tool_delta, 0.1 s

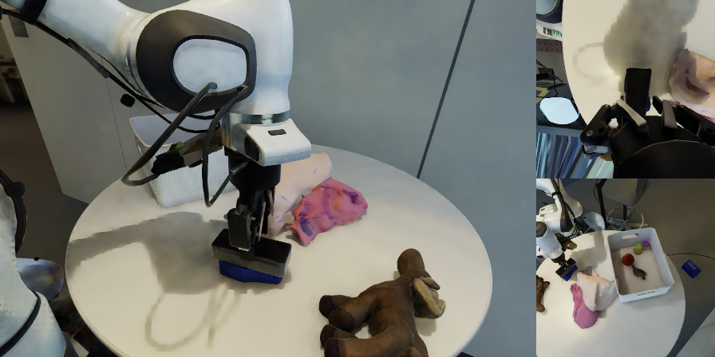R -14 288 344, 1 100 -1, 30 0 95, 66. Camera 353, 1 44 90, 100 -3 0

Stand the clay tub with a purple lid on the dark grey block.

R532524434500503500499
